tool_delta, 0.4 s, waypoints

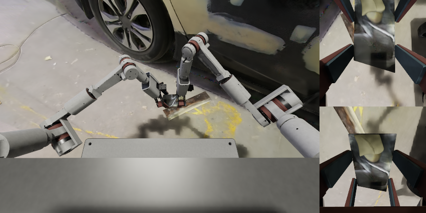R 97 670 402, 1 100 1, 1 1 -100, 73. L 36 673 402, 50 87 1, 0 1 -100, 71. Base. Camera 958, 0 88 48, 100 0 0

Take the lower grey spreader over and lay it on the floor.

R501501498500500501505 L498500499500500500459
